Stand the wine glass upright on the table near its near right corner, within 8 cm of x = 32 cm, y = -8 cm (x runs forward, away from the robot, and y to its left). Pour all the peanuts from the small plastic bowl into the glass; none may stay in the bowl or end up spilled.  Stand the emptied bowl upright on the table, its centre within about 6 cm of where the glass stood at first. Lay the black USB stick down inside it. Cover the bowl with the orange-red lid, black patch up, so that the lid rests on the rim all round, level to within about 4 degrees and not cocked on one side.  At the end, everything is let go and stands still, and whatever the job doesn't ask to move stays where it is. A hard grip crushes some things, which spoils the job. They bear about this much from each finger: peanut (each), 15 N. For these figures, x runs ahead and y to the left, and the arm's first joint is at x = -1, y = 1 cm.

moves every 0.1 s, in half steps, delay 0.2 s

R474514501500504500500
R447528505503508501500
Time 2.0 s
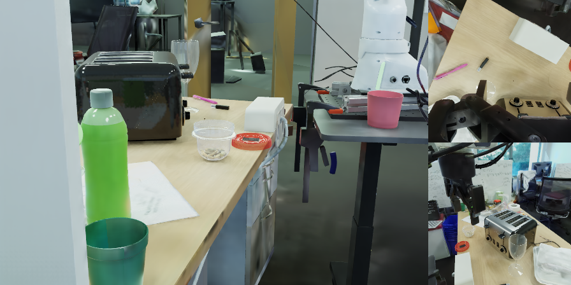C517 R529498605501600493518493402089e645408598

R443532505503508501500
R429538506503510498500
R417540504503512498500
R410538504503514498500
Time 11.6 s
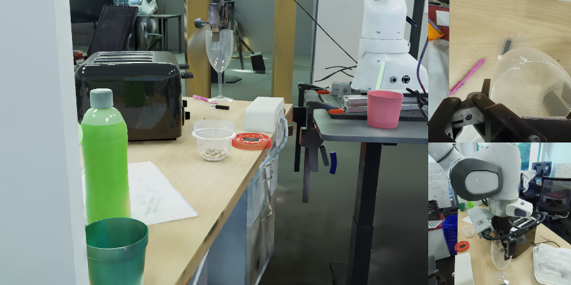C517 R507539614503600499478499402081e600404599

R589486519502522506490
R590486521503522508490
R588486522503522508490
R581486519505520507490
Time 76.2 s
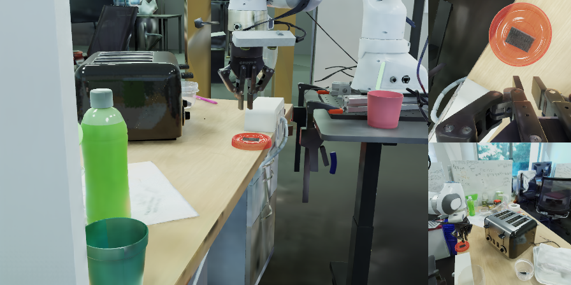C517 R519569537500600500404500473018e576414580

R502524499500498500540
R502546499500500500540
R501562497500500500540
R498578494500500500540
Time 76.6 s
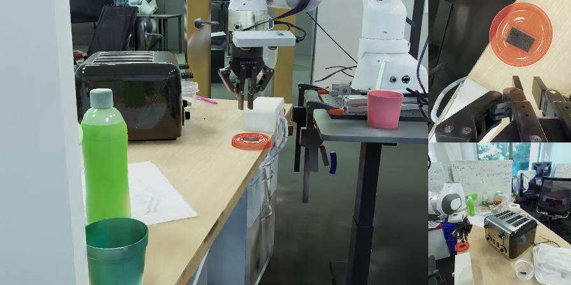C517 R519569537500600500404500473025e576414580

R495582493500500500540
R491582494500500500532
R486578490500502500520
R482572488501502502508
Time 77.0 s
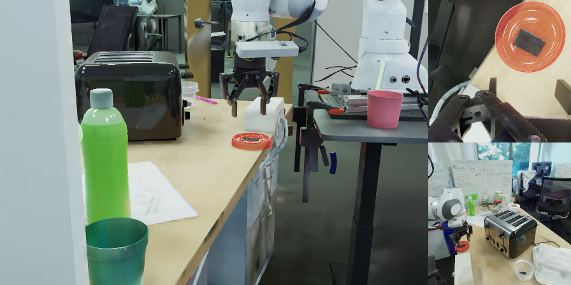C517 R521576538501600500404501472074e572417577

R481558486
R483550483
R486544480
R486538483
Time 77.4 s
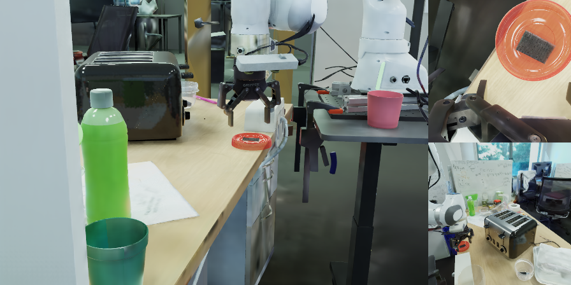C517 R521583537501600500404501472088e567421574

R489536484
R489538484
R488536486
R488536486
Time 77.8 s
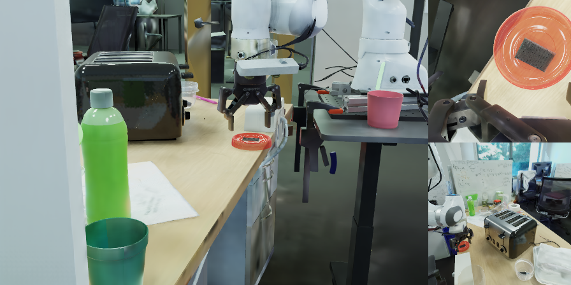C517 R522584535501600500404501472088e566423573

R488534486
R488532486
R488532486
R488530486
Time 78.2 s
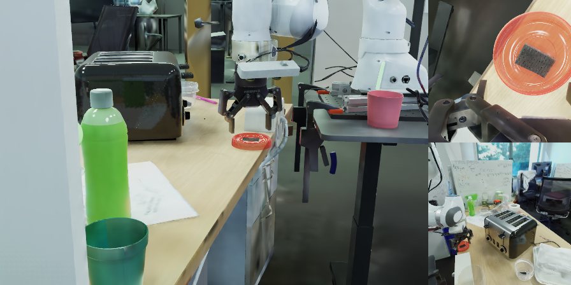C517 R522585534501600500404501472088e566424572

R488530486
R488530489
R487530492
R487530495
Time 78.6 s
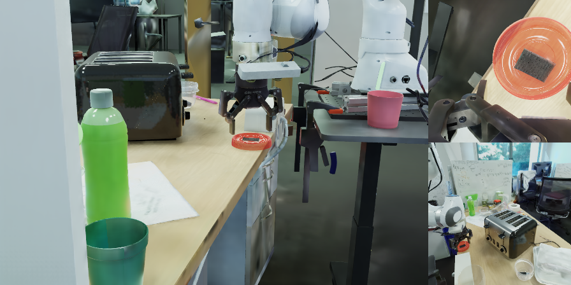C517 R522585533501600500404501472088e566424571

R487528495
R489526495
R494520495
R498514497
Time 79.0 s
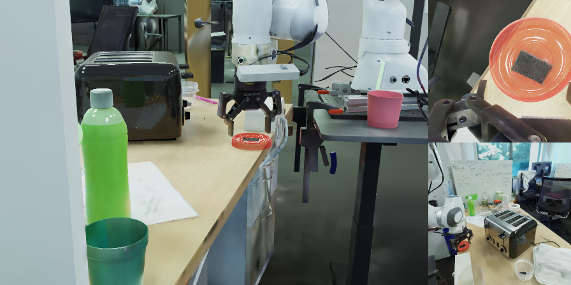C517 R521587533500600500404500472089e565425570

R503514501
R503510501
hold
R497492499
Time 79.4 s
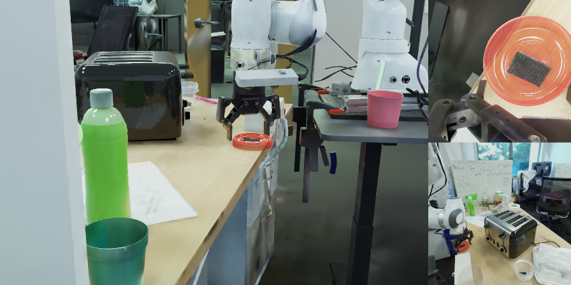C517 R521589532500600500404501472089e563427569

R497488499
R500488500
R501490502
R501490502
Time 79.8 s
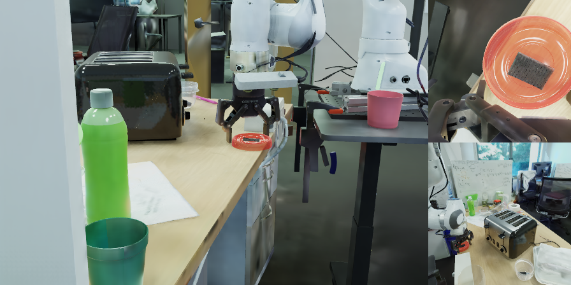C517 R520590532500600500404500472089e562428569

R502490503
R502490503
R504492502
R505494504
R508496504
R508498504
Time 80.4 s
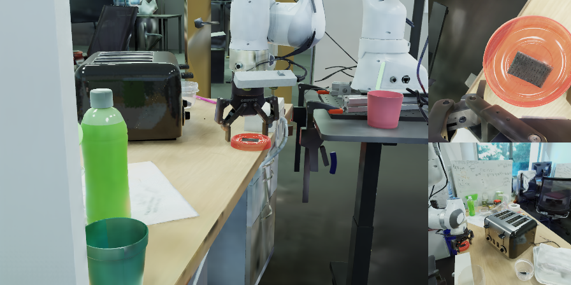C517 R519589532500600500404500472089e563428569

R508498504
R505498504
hold
hold
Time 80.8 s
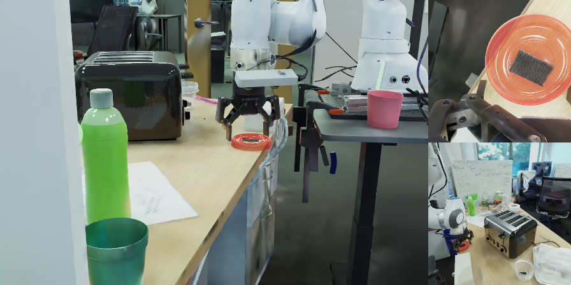C517 R520589532500600500404500472089e563427569

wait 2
R499502498
R499502496
R498502494
R500502493
R499504491
R499504491
R499504491
R497504492
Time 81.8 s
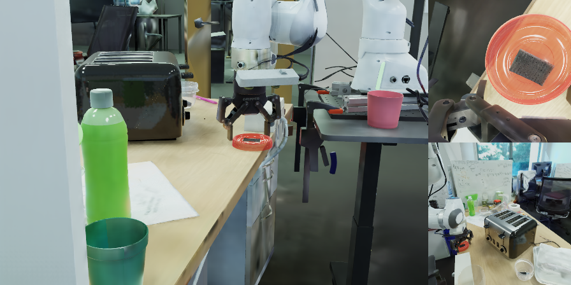C517 R521589532500600500404500472089e563427569

R495504493
R497504495
R497504495
R497504495
R494504495
R495504496
R495504496
R498504497
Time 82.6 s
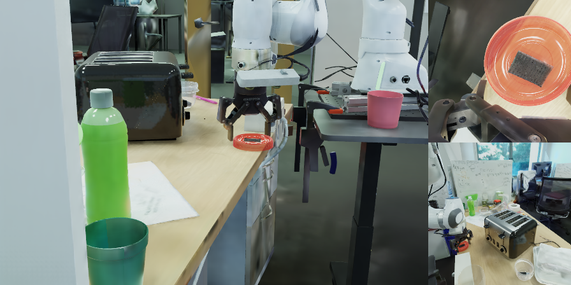C517 R521589531500600501404500472089e564427569

R501506497
R501506497
R501506497
R502506499
R502506499
R501506497
R499504498
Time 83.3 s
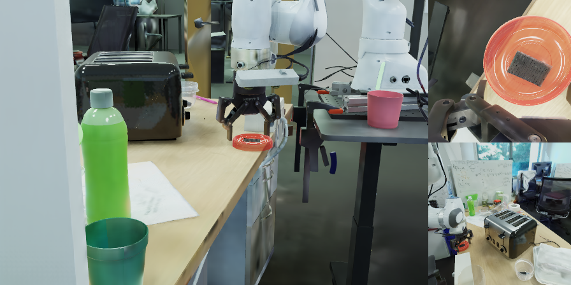C517 R521589531500600501404500472089e563427569

hold
hold
hold
hold
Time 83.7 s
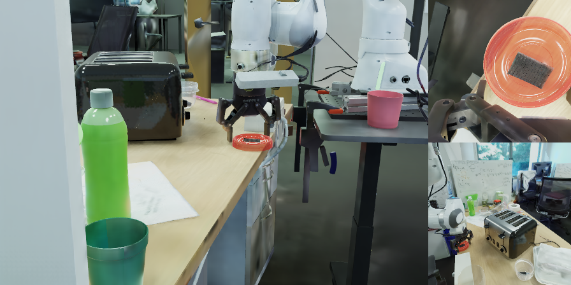C517 R521590531500600501404500472089e563428569

R500498500498500501478
R500498500498500501478
R500498500498500501479
R500498500498500501480
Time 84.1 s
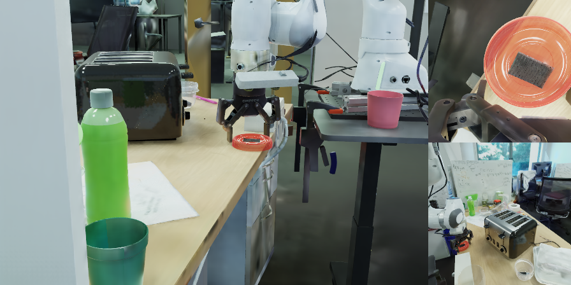C517 R521590531500600501404500472087e563428568

R500498500498500501480
R501500502500500500480
hold
hold
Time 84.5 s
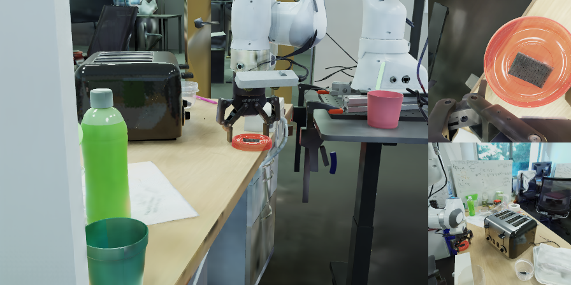C517 R520589530500600500404500472087e563427569

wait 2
R502466503
R502432506
R495394528500506500490
R493362553501512502490
R490372584502516503490
R492396605503518505490
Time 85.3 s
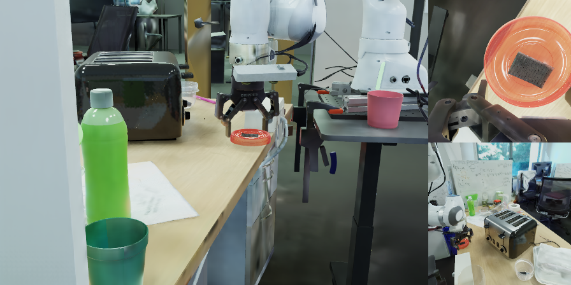C517 R519584530500600499403499475087e565424571

R496426610503518505490
R504454583502512503490
R500468580501512502490
R493474581501514504490
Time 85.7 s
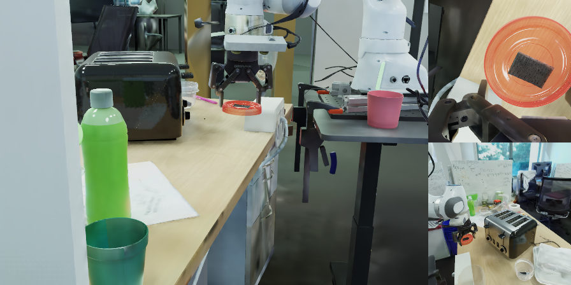C517 R515570545496600501401496487087e575415580

R485474591501518504490
R487476577501514504490
R487474580500516507490
R485472581500516507490
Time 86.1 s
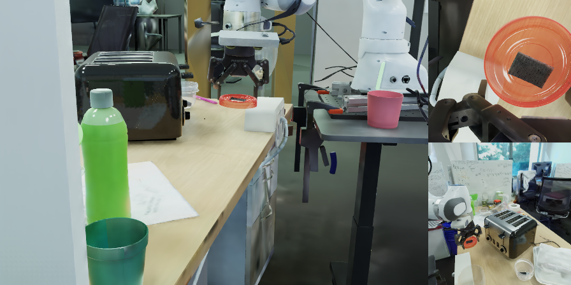C517 R514570555496600502400496495087e576413584

R483470592501520509490
R486470575500516507490
R487470577500516507490
R487470580500518507490
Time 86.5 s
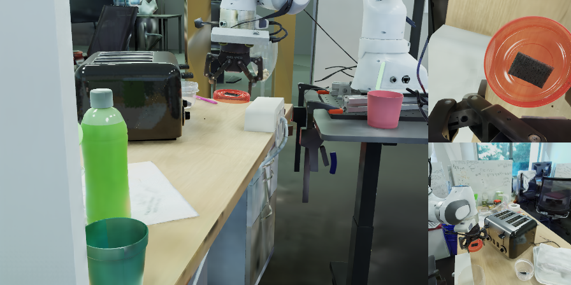C517 R510569568493600503400493507087e577412587

R484470589501520509490
R488472574500516507490
R486472575500516507490
R486472578500518507490
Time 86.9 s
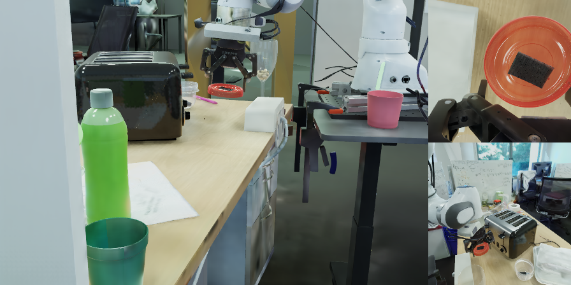C517 R508568578491600503402491515087e578412590

R484472589501520509490
R488474574502516506490
R486474575502518506490
R485472576502518506490
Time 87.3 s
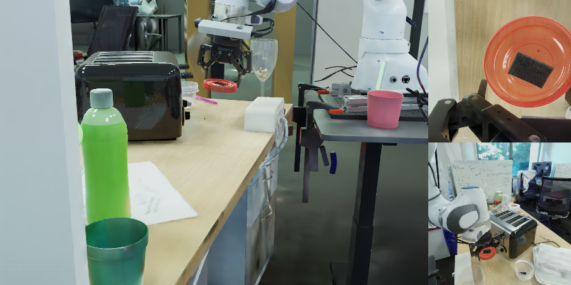C517 R505567590489599505404488525087e578411593

R480470587501522509490
R481472571500518507490
R478476574500518507490
R476482570502518506490e503498508
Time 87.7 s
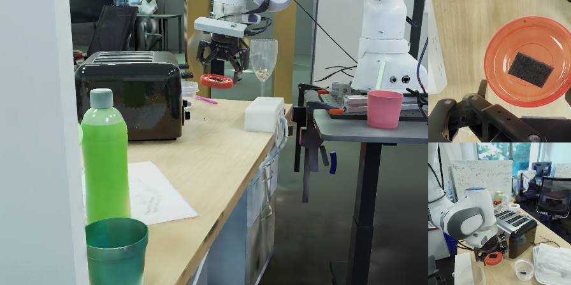C517 R503565603487599507408486536087e578411596

R473484570502518506490e497502507
R474488561502514506490
R479492539501506504490
R482508523
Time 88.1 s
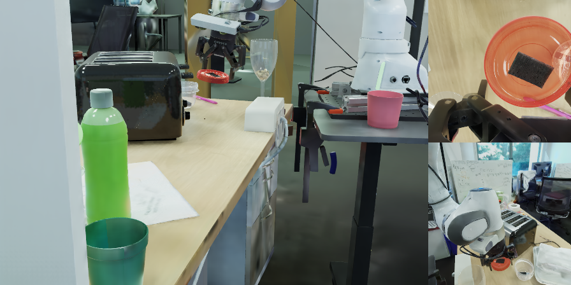C517 R501564612486599508412483545087e578411598

R484518516
R484526516501498502490
R484528516
R483526517
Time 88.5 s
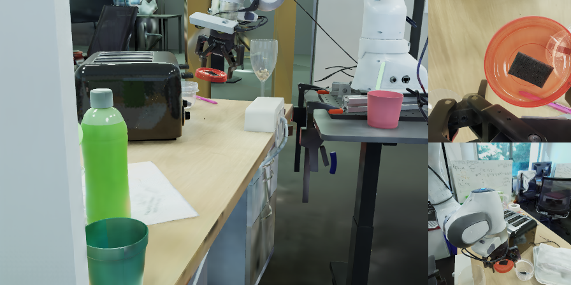C517 R501564615484598509414482548087e577412599

R483524517
R484522519501500502490
R483520517
R484514516
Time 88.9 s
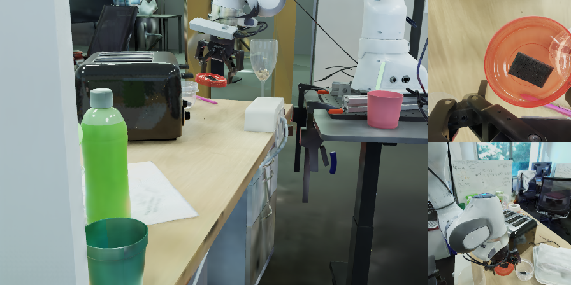C517 R500568616484598509414482548087e573414599

R485508513
R486504512
R485500510
R487500509
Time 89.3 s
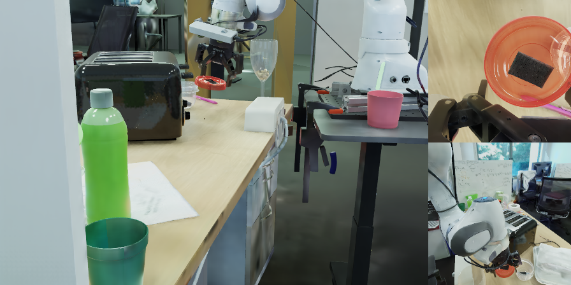C517 R500570617484598509415481548087e571415599

R487500509
R488502508
R493502507
R497502502
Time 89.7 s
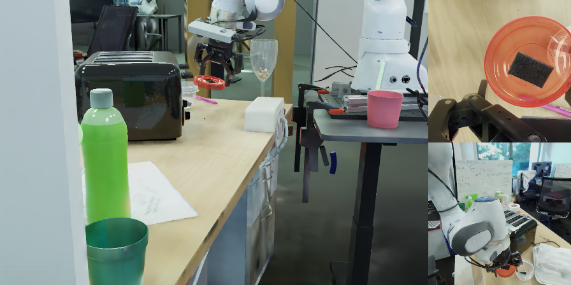C517 R499570618483598509415481549087e571415599

hold
hold
hold
hold
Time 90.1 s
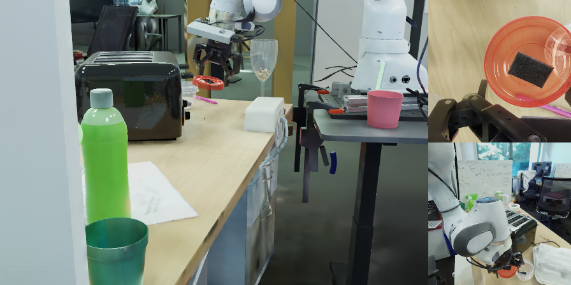C517 R498570619483598510414481548087e570416599

hold
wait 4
R477498513
R455498526
R434498538
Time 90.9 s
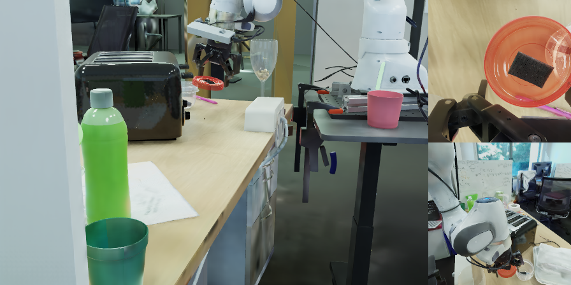C517 R498570618483598509414481548087e570416599

R426502544
R442508535
R449510528
R457512522
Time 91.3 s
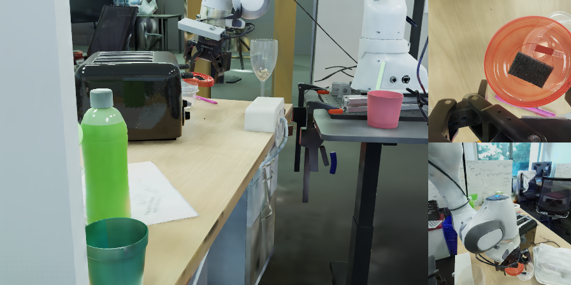C517 R490568623482598509415480548086e569417602

R465510517
R470508516
R476508514
R481506511
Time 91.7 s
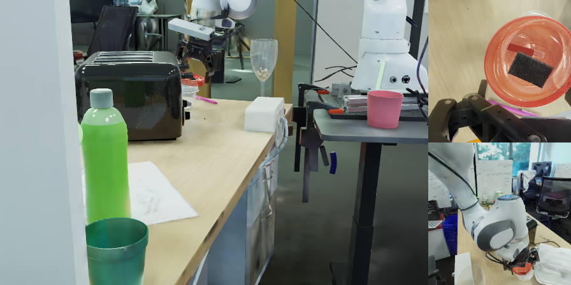C517 R483569626482598509415480548086e565420604

R487506509
R492506506
R495506503
R498506504
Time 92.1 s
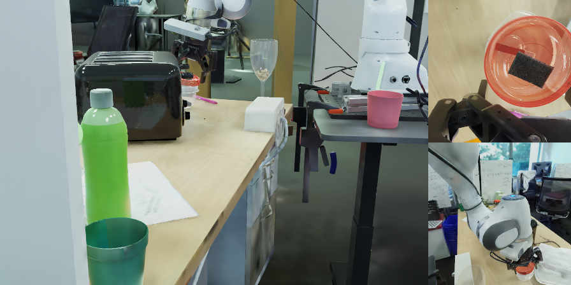C517 R481569628482598509415480548086e564421605

R498506504
R499508503500500493490
R499512503498500490490
R497512502496500488490
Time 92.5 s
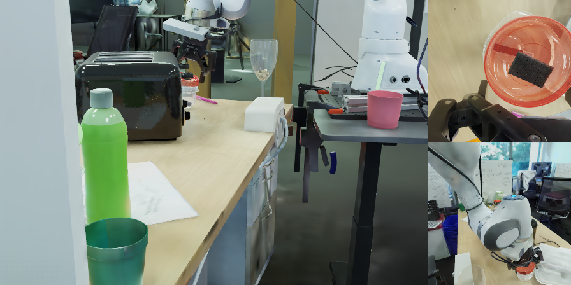C517 R480569628482598509414480548086e564421605

R495514503496500491490
R496514505496500491490
R499514503494500492490
R499514503496500491490
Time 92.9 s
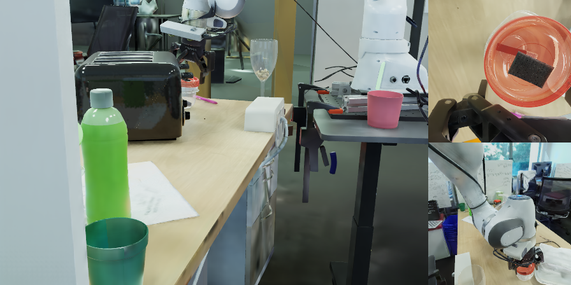C517 R480571628487599508414485548086e563422606

R498512501496500491490
R498510501497500492490
R498506501
R498504501
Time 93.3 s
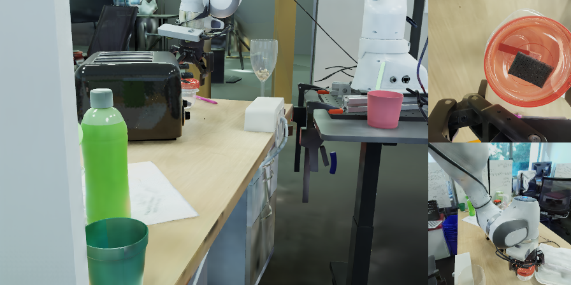C517 R480572628492600505413490548086e562424608

hold
hold
hold
hold
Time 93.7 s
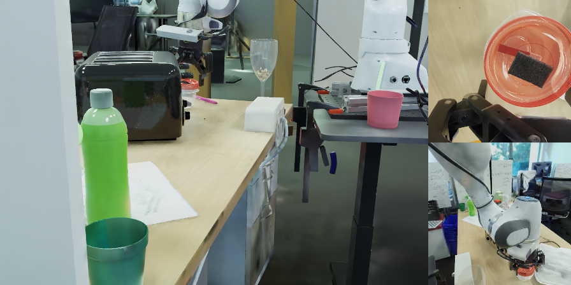C517 R480573628493600505413492548086e561424608

hold
hold
R500500500500500500514
hold
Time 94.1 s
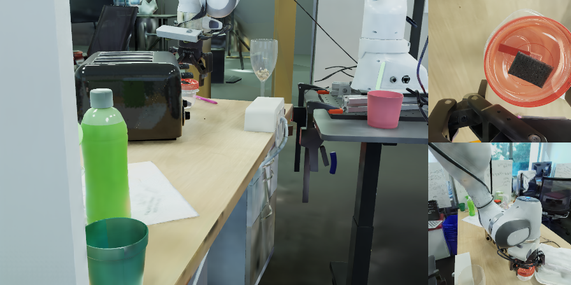C517 R480573628493600505413492548086e561424608

hold
hold
hold
hold
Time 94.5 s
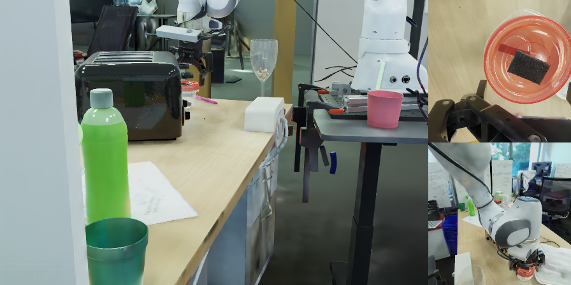C517 R480573628493600505413492548089e561424608

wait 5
R506498508
R510496518
R512472521
R513450518
R511414509
